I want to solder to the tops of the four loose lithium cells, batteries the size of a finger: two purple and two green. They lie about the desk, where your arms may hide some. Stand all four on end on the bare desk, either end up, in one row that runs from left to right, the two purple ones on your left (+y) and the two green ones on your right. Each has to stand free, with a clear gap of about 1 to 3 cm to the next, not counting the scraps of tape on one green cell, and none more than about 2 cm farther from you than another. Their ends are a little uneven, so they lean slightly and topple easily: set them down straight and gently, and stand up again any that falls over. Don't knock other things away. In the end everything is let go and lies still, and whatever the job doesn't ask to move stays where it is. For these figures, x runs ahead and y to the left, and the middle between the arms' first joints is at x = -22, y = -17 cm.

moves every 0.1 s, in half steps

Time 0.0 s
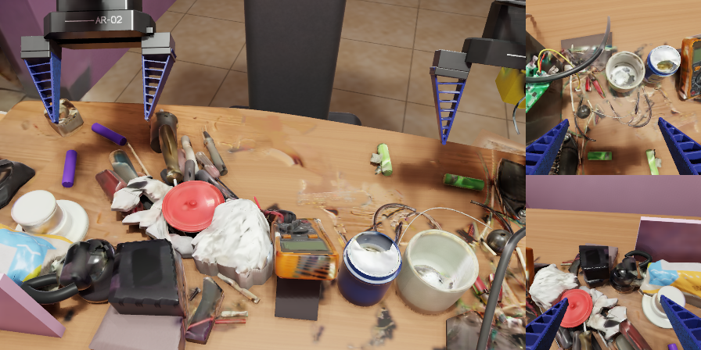C551 R454581333504556417400501496104e455540456 L563584324485582444403498523104e584549419

L497506508506516498460
L493512516514530495460
L499512514515534491460e575484455
L497510512513534491469e579478453
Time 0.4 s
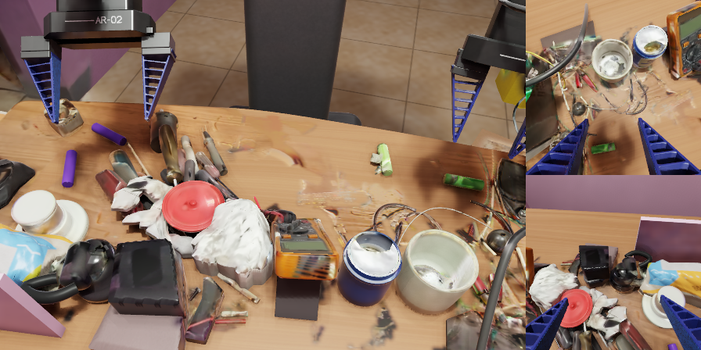C551 R454581333504556417400501496104e455540456 L562586327478586454408498540058e592548414

L495514516513536489482
L491514519511536491493
L493512516511536491500
L495514516511536489500e544476459
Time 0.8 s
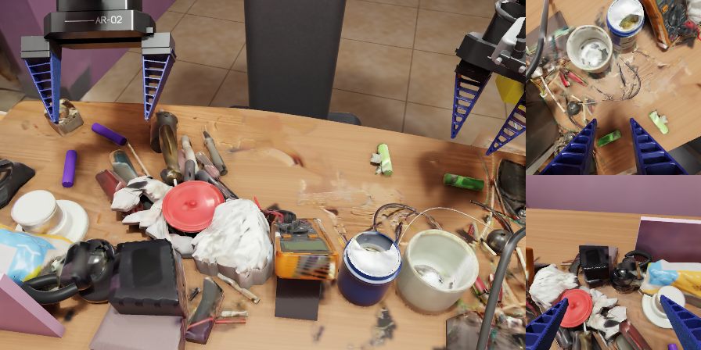C551 R454581333504556417400501496104e455540456 L560588331474591469422499563040e600545406

L493512516509536489500e548470459
L493514518507536490500
L493512516507538492500
L493512518507538490500
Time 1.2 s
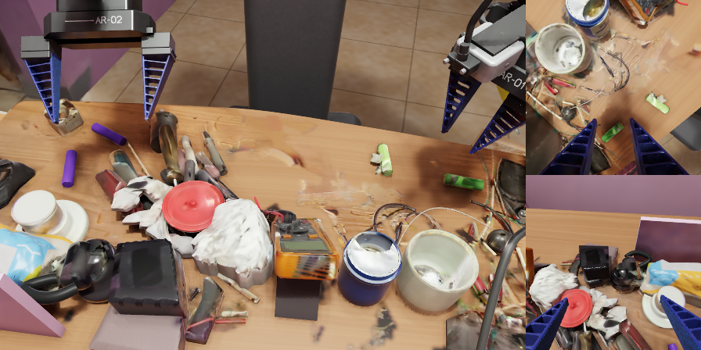C551 R454581333504556417400501496104e455540456 L559591335474595483445500583040e608539398

L495512516505536490500e530470462
L491512519505538492500e534466460
L497512516503538490500
L493512518503538490500
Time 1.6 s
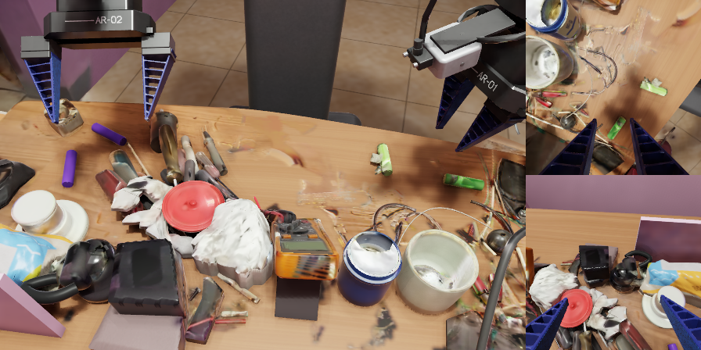C551 R454581333504556417400501496104e455540456 L557593338477597493470500595040e612534391

L493512520503538490500
L493512518501538490500e514474465
L493512518501536490500e516470465
L495512518501538490500
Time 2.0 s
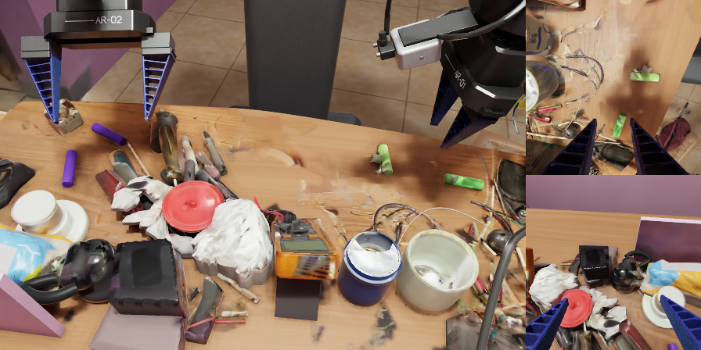C551 R454581333504556417400501496104e455540456 L556595342483599500498500600040e613530385

L491510519500538492500
L495510518500538492500
L495510518499538490500e502480470
L493510516497538490500e502476468
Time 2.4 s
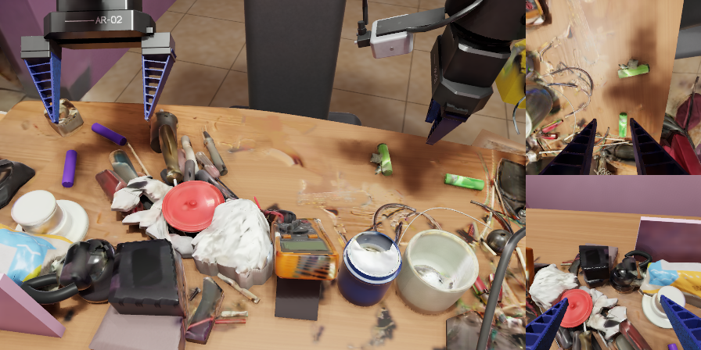C551 R454581333504556417400501496104e455540456 L554598346490599503526500597040e613528380

L493510516497540490500
L493512518498538492500
L491512519496538492500
L489510519496538492500e498476468
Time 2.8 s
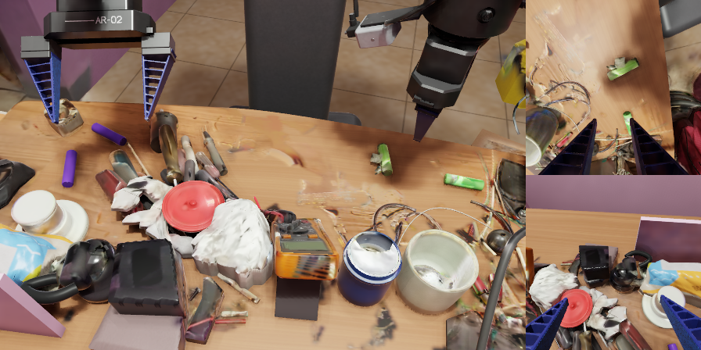C551 R454581333504556417400501496104e455540456 L553600350497600502552500586040e612526376

L489510519496538492500e498470462
L497510514494538492500
L493512518494540494500
L493514516494538494500
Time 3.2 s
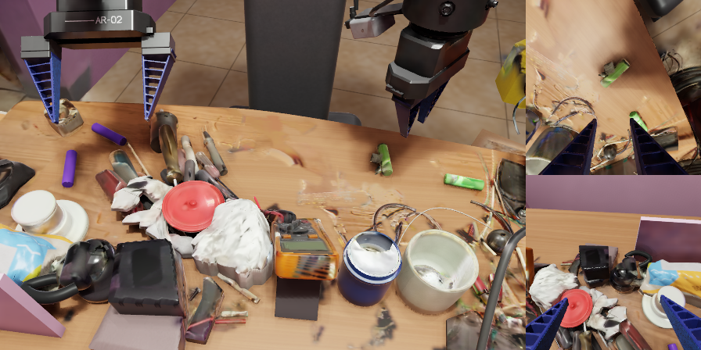C551 R454581333504556417400501496104e455540456 L552602353502600497574500568040e611523371

L491514519494538494500e490478469
L491512519494538494500e490472463
L500506508496524494500
L497508508496520498500
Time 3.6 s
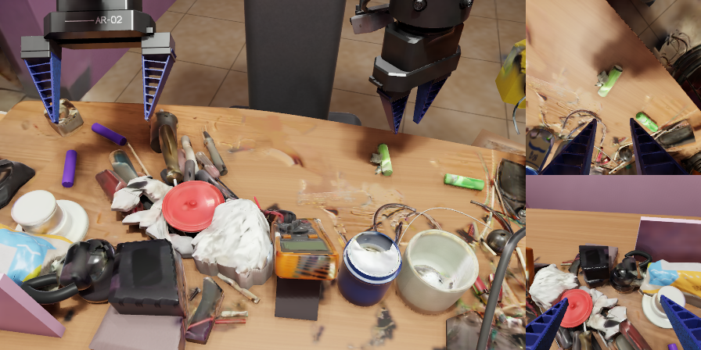C551 R454581333504556417400501496104e455540456 L550605355504600493587500550040e609519367

L495510508494526498500
L495508514498524498500e488476471
L493508510496522498500e484470465
L500508504494522496500
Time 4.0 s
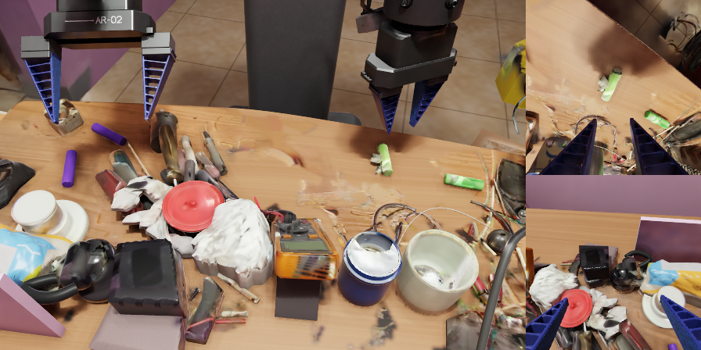C551 R454581333504556417400501496104e455540456 L549606357504599488594500535040e607516363

L499508512496520498500
L495506508496518498500e487484479
L495506508498516498500e482478473
L496506504498516500500
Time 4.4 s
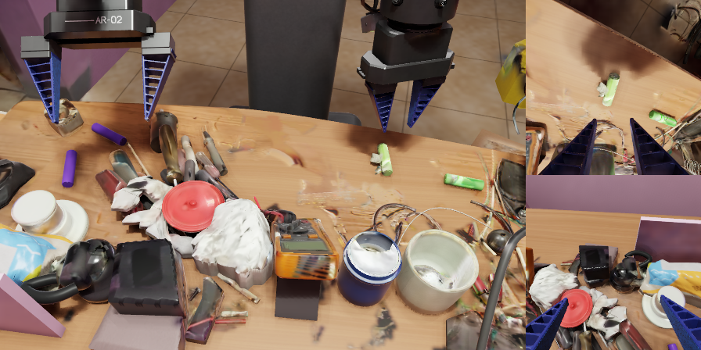C551 R454581333504556417400501496104e455540456 L549608358504599485597500523040e605514360

L496506506498516500500
L499506508496514498500e483482479
L496506506496514498500e476478473
L498504504498512500500
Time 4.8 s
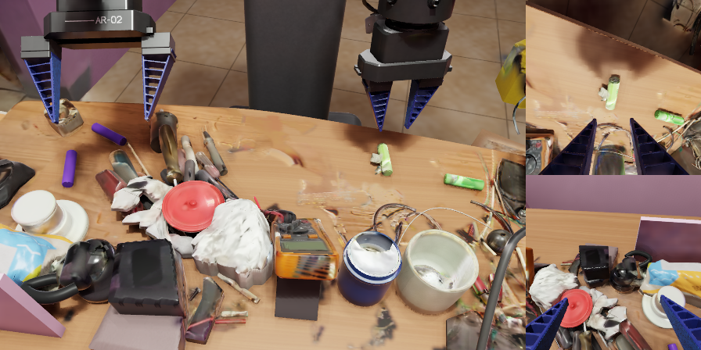C551 R454581333504556417400501496104e455540456 L548609359503598483599500514040e602512357

L498504504498512500500
L500504506498514500500e487488487
L498506506498514500500e483488485
L496506504496516498500
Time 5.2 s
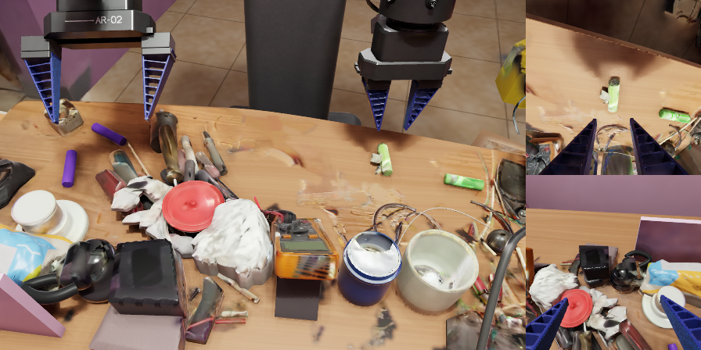C551 R454581333504556417400501496104e455540456 L548610360501598481600500503040e601510355

L496506506496516498500
L498504506498510500500
L500502504
hold
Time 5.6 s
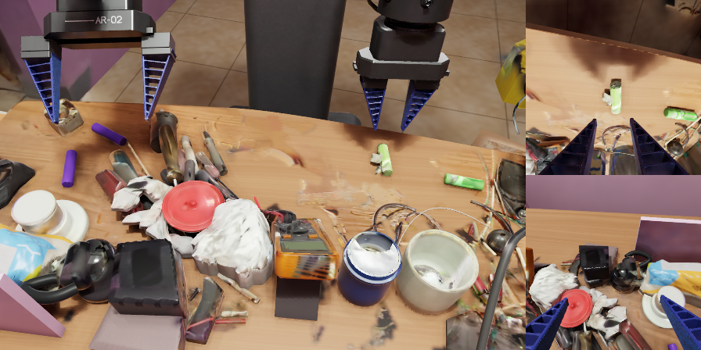C551 R454581333504556417400501496104e455540456 L547610361499598479600500498040e600510355

hold
hold
L502512502
L502522500
L502526502
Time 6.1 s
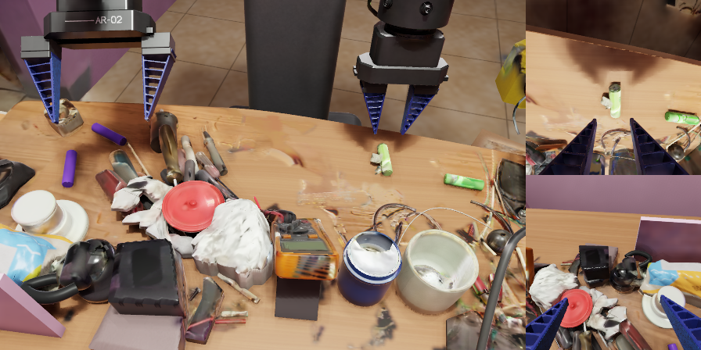C551 R454581333504556417400501496104e455540456 L548613361499598479600500497040e600511355

L502524502
L502522502
L502520500
L500514502e488504497
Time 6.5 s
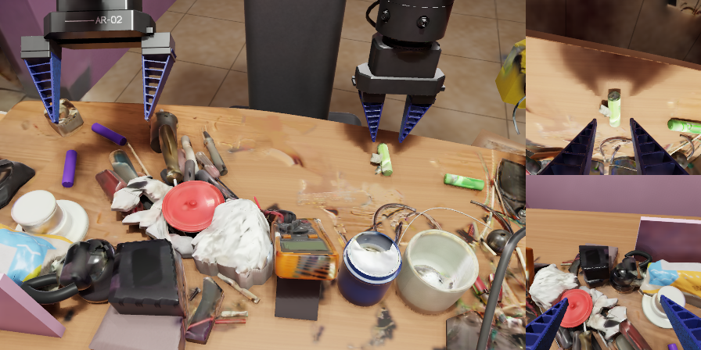C551 R454581333504556417400501496104e455540456 L548617361499598479600500498040e599513356

L500514502e488504497
L498512498
L500512498
L500512502
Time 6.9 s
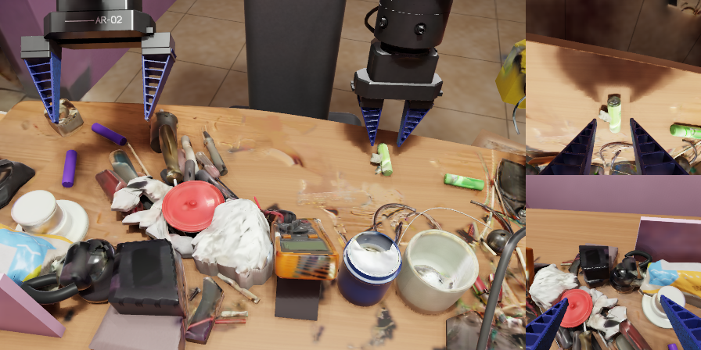C551 R454581333504556417400501496104e455540456 L548619361499598479600500497040e598514356

L502512502
L500510502
L500510502
L500510502500498500500
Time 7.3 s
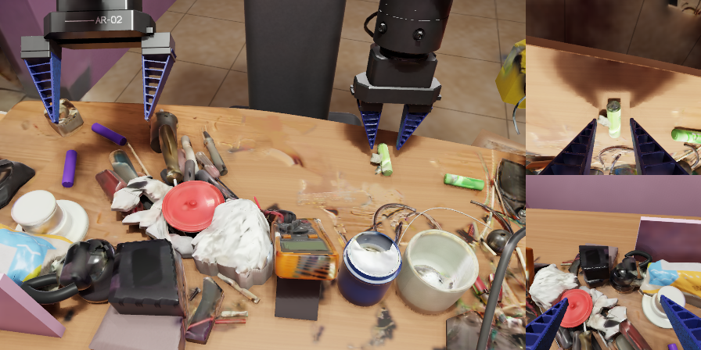C551 R454581333504556417400501496104e455540456 L548621361499598479600500498040e598515356

L500510502
L500510500
L500510500
L500510502
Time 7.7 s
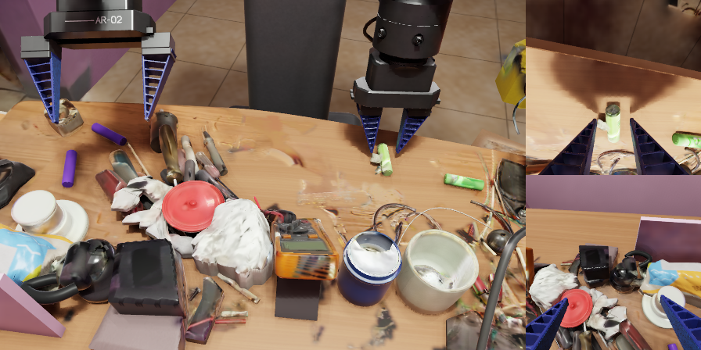C551 R454581333504556417400501496104e455540456 L548623361500598479600500498040e597516357

L500510502
L500510502
L500510502
L498506502
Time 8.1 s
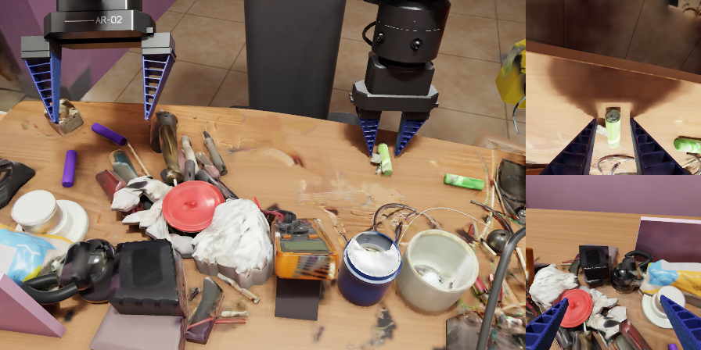C551 R454581333504556417400501496104e455540456 L548624361500598479600500498040e597517357

hold
hold
hold
L500502502500498500460
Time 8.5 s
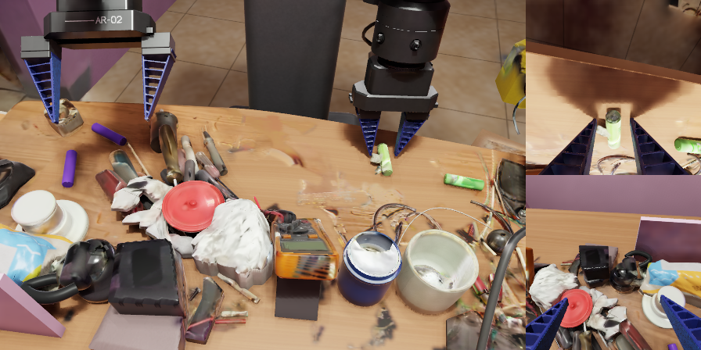C551 R454581333504556417400501496104e455540456 L548625361500598479600500498032e597517357

L500500502500498500460
L500500500500500500475
L500500498500500500484
L500500498500500500484
L500500500500500500484
L500488500504500500490
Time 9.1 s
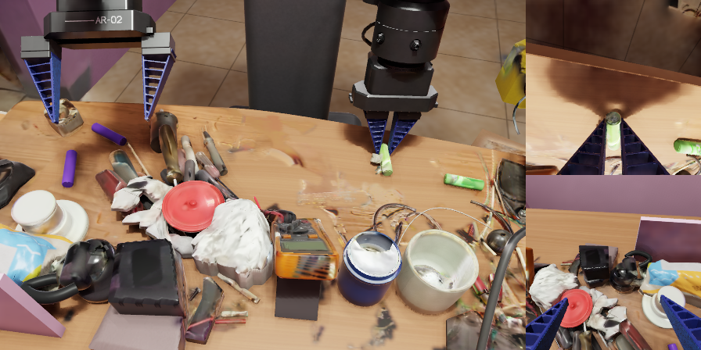C551 R454581333504556417400501496104e455540456 L548625361500598479600500499016e597517357

L500476500508500500490
L498468494508500501490
L496468496508500501490
L496468496508500501490
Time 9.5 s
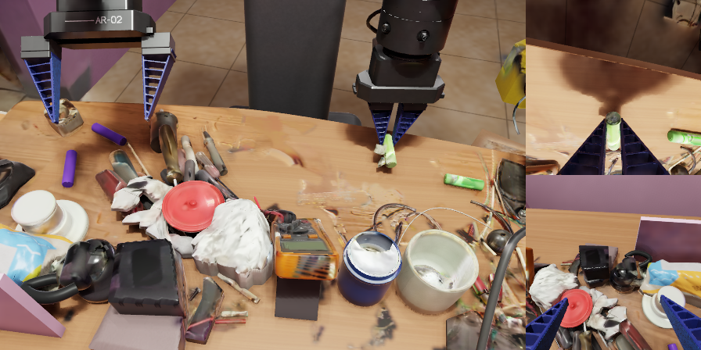C551 R454581333504556417400501496104e455540456 L549619362500599487600500499016e598512355

L496472496508500501490
L496480498508484501490
L492486504510470501490e491488491
L490486505510466501490e494492492
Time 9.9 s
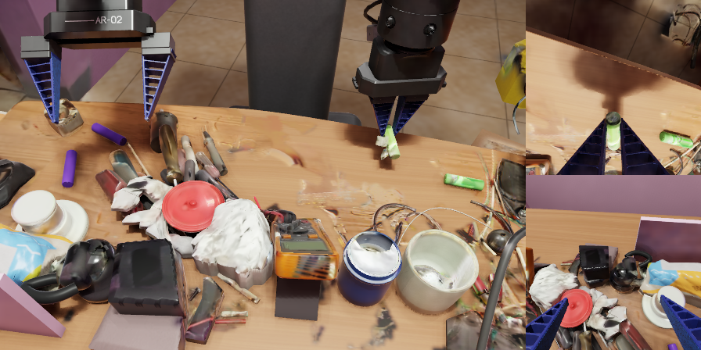C551 R454581333504556417400501496104e455540456 L548615363501600495599500513016e599508353

L488486503508466501490
L490488503508464503490
L494488504510464503490
L492488504510464503490
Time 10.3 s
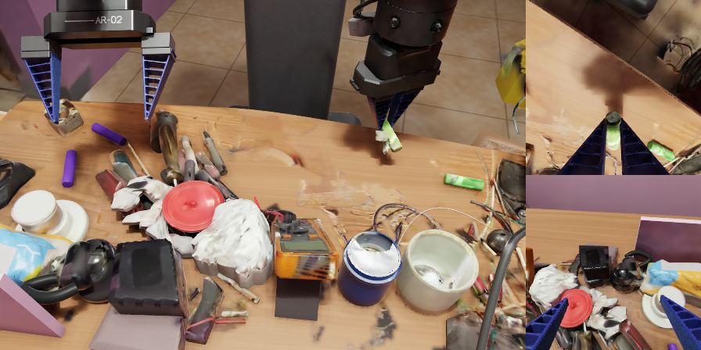C551 R454581333504556417400501496104e455540456 L546613364500600501593499536016e599507353

L490488503510464505490
L490488503510464507490
L492488500508462507490
L490488503508462507490
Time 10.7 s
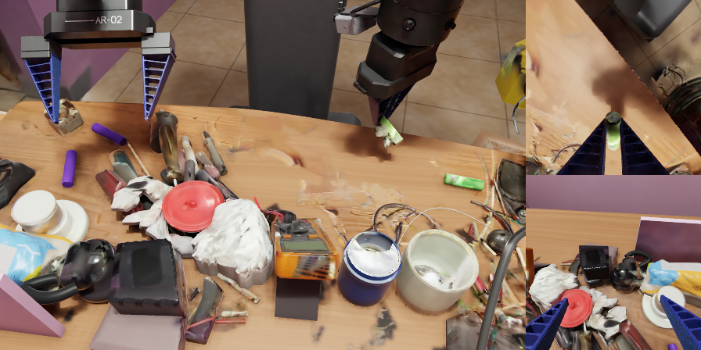C551 R454581333504556417400501496104e455540456 L544610365493599509578500562016e603507355

L488488505508464507490
L486490503508466507490
L486490501506464508490
L488490497507464510490e527510522
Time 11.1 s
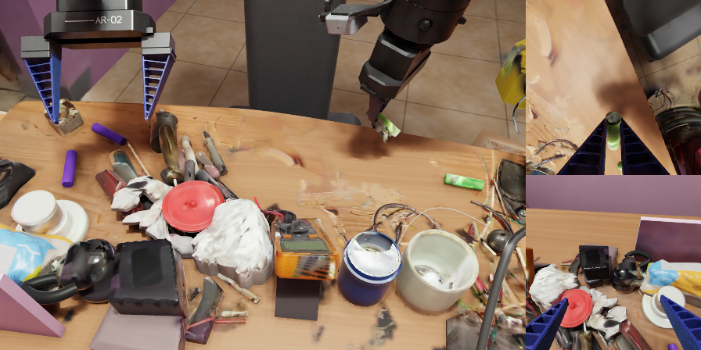C551 R454581333504556417400501496104e455540456 L541608365485598511559500581016e607507357

L486490499507466512490e530512526
L486492497507462510490
L486494495505464510490
L486496493503464512490
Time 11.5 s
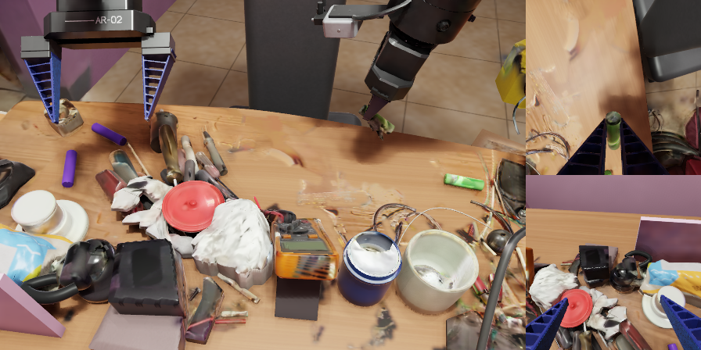C551 R454581333504556417400501496104e455540456 L538607364474596510535500594016e612509362

L488496493503464512490
L488496493503466512490
L487496491503466512490
L487498491503464512490
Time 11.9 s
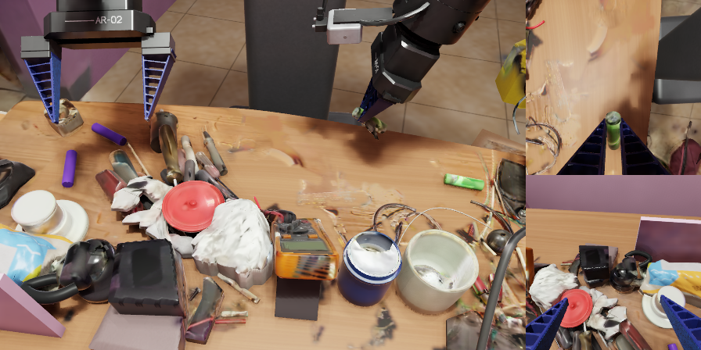C551 R454581333504556417400501496104e455540456 L535606362464593504509500600016e616511367

L487498489501464512490
L489500491499464510490
L489500491499464510490
L488500493499466512490
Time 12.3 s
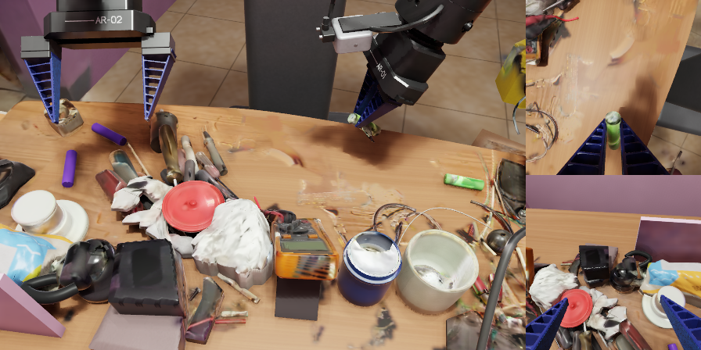C551 R454581333504556417400501496104e455540456 L533607359458590492482501598016e620515374

L485498491499466514490
L488500493499464512490
L487500491497464512490e506540560
L488500493495466514490e506542568
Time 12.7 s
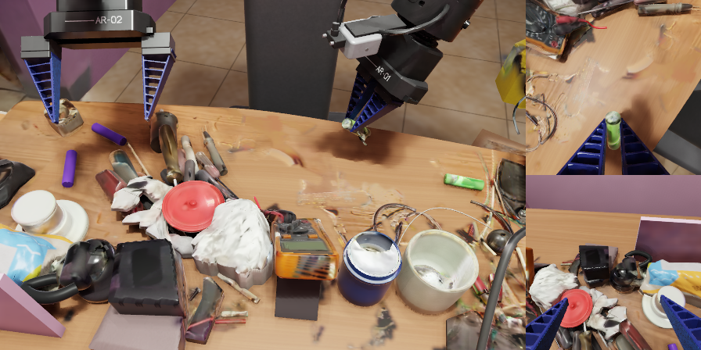C551 R454581333504556417400501496104e455540456 L531607357454586480460500592016e621521383

L489500491493466516490
L488500493491468519490
L490502493489470519490
L491504491485474521490
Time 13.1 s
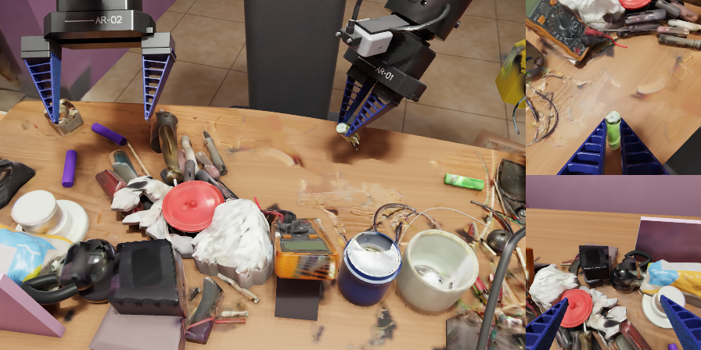C551 R454581333504556417400501496104e455540456 L528606354450578462440501580016e621528398

L493506490483476521490
L498508492481478523490
L495506490479482523490
L500510492479486523490
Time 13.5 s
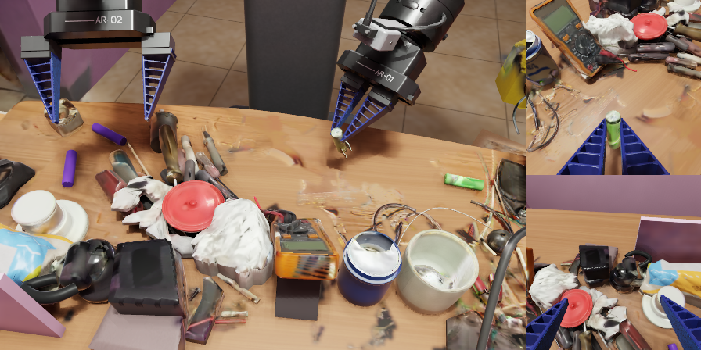C551 R454581333504556417400501496104e455540456 L525606351443558441428500570016e615534421

L499510490475490524490
L505514490475492522490
L505514490477494523490
L509514487475494524490
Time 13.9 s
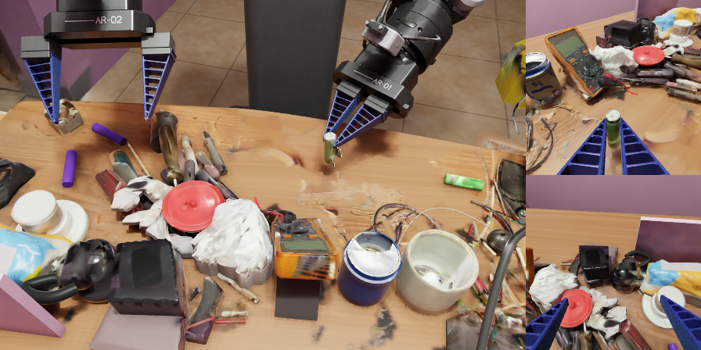C551 R454581333504556417400501496104e455540456 L523606348436533430426500568016e596539441

L509514487475496522490
L510514493489496513490e461516490
L508514496
L500512500
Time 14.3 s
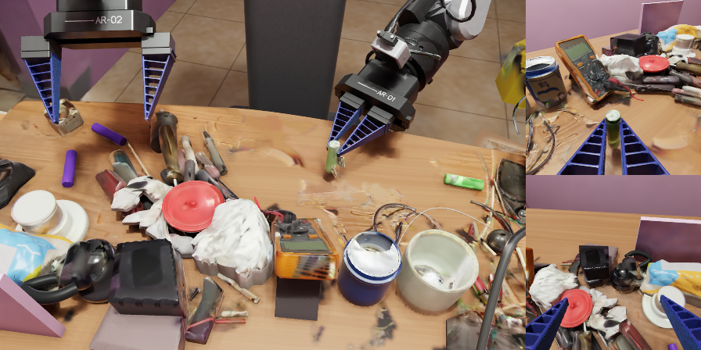C551 R454581333504556417400501496104e455540456 L524609347435522427425500566016e585542442

L498512502
L500508498
L500508498e511504489
L502506496e513504487
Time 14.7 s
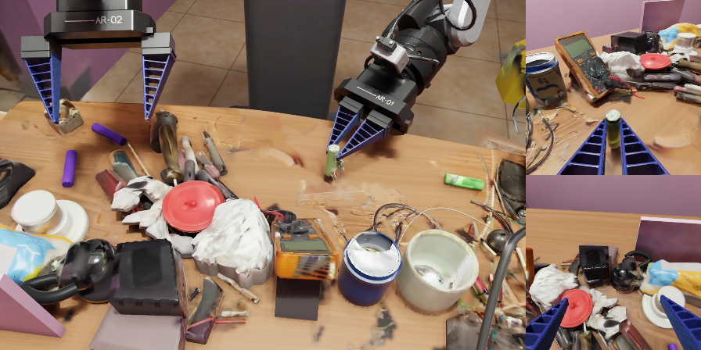C551 R454581333504556417400501496104e455540456 L524610347436522426425500566016e585543440

L498510502
L498506500
L498506500
L500506498
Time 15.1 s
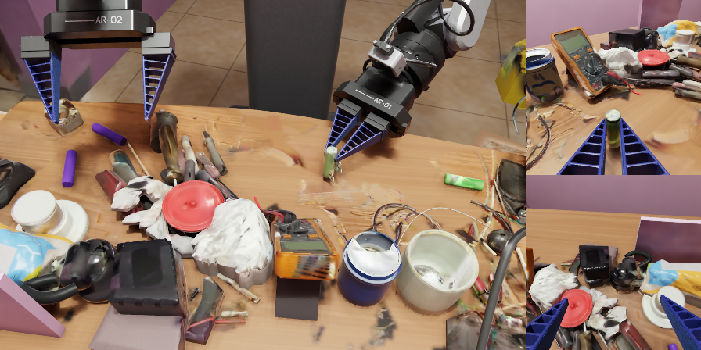C551 R454581333504556417400501496104e455540456 L524612347435522427425500566016e585544439

L502508498e509504487
L500506496e511504487
L496508502
L498508500
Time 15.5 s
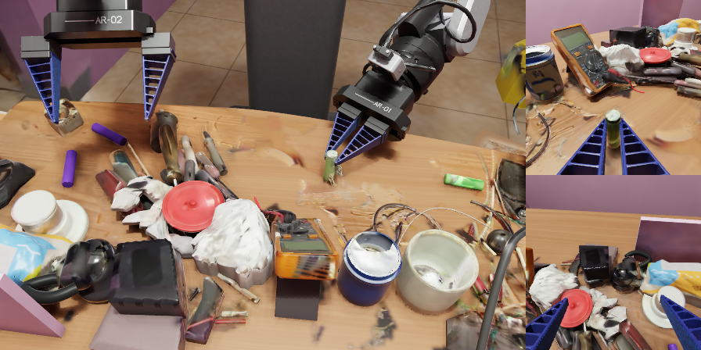C551 R454581333504556417400501496104e455540456 L524614347435522427425500566016e586544437

L500506500
hold
hold
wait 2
L500502498
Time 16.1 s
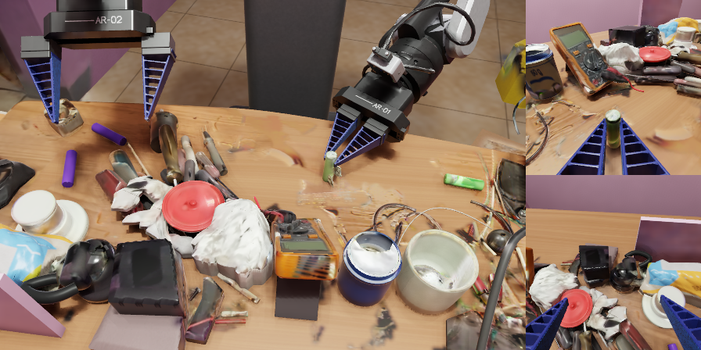C551 R454581333504556417400501496104e455540456 L524614347435522427425500566017e586545437

L500504498
L500504500
L502504502
L502504502
L502504502
L502504502
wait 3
L500502500500500500514
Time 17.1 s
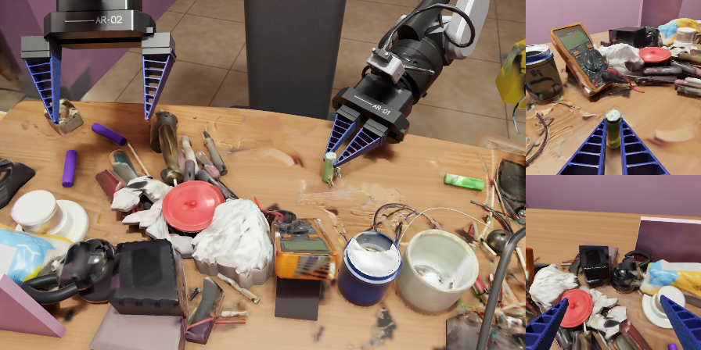C551 R454581333504556417400501496104e455540456 L524615347435521427425500566017e586545436

L500502500500500500513
L500502500500500500510
L496492498
L496492498
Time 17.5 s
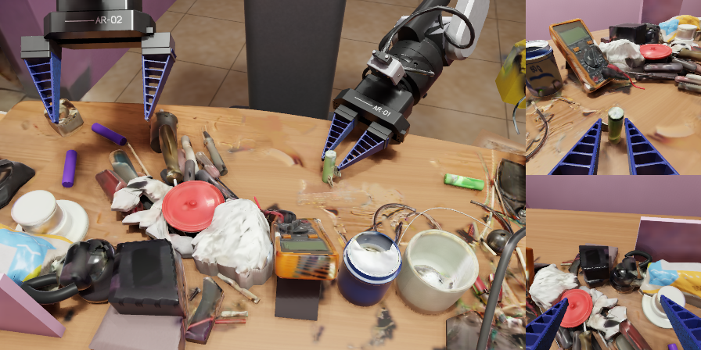C551 R454581333504556417400501496104e455540456 L524616347435522427425500566028e586545436

L498494498
hold
hold
hold
hold
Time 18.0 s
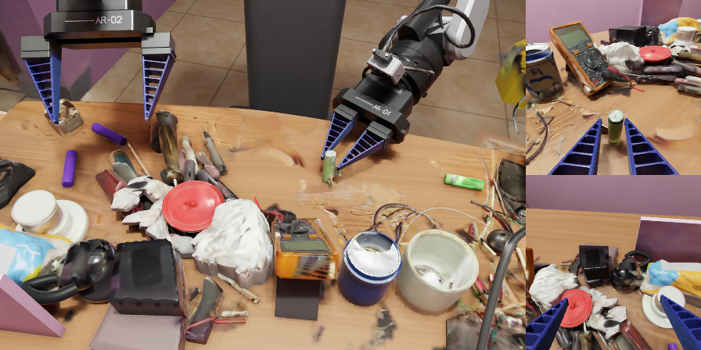C551 R454581333504556417400501496104e455540456 L524615347435522427425500566028e586545437

L506490502502498498511
L514482501504496496511
L516476505506498496506
L516476507506498496500
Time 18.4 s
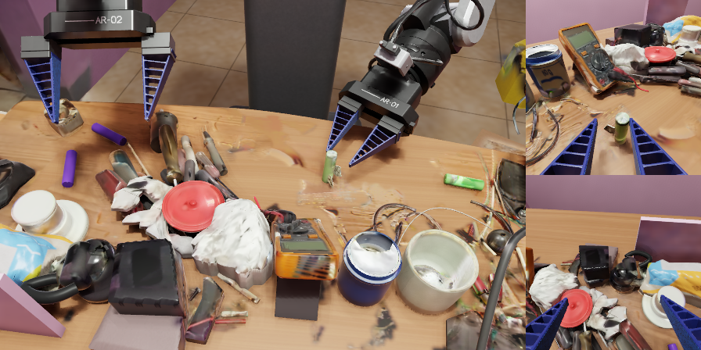C551 R454581333504556417400501496104e455540456 L527612347438526426423500564038e589542440

L514476507504496496500
L514476507504496496500
L514476505506498498500e533480514
L508484503e526488504
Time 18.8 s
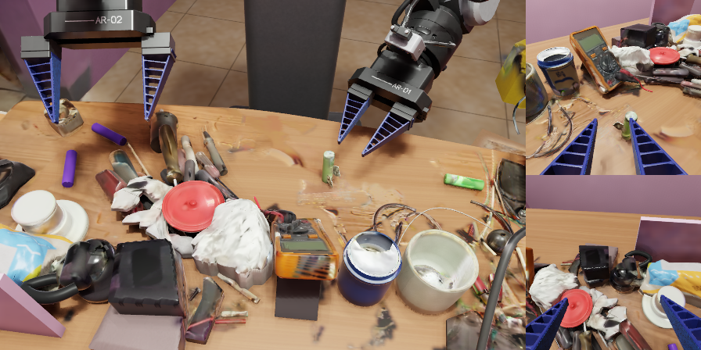C551 R454581333504556417400501496104e455540456 L531607348441530425422500562038e594538444

L510486501504498498500
L518486499506496496500
L520482495504496498500
L520482495504498498500
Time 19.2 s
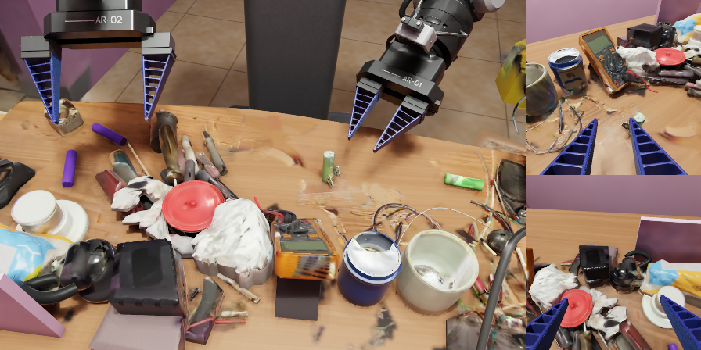C551 R454581333504556417400501496104e455540456 L535604347443534425420500560038e599536445

L522484495506498496500
L520482495506496496500
L518482495506496498500
L514488497
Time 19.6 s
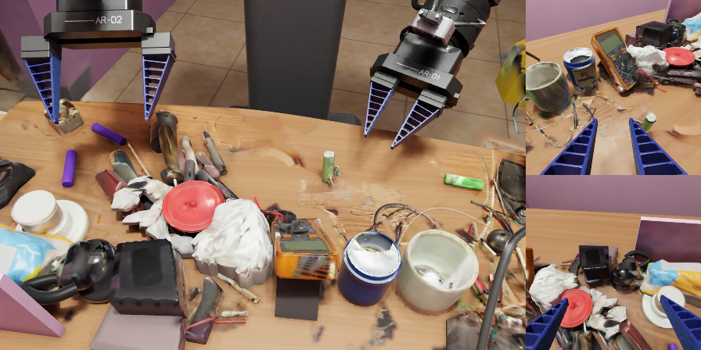C551 R454581333504556417400501496104e455540456 L539601345446538425419500558038e604533444

L514488495504498498500
L520486493506496496500
L520484493506498498500
L520484493506498498500
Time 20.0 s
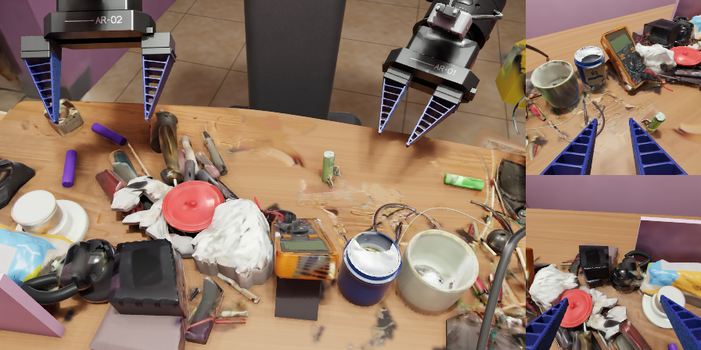C551 R454581333504556417400501496104e455540456 L544599344449543425417500556038e609531443

L519484491504496498500
L517482489504496498500
L521486491506496496500
L515486491
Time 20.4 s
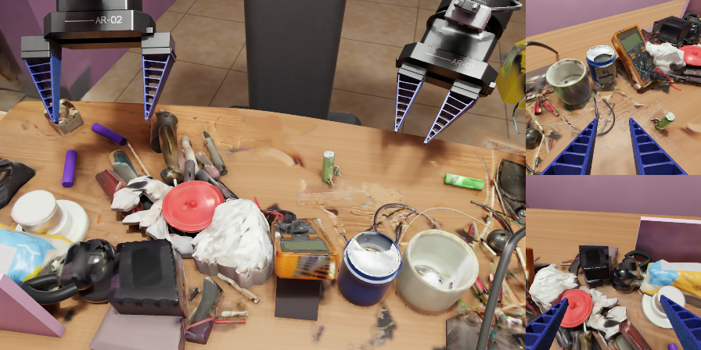C551 R454581333504556417400501496104e455540456 L548596342452546425416500554038e614528441

L515486491504498498500
L521486489506496498500
L521482487504498498500
L521482487504498498500
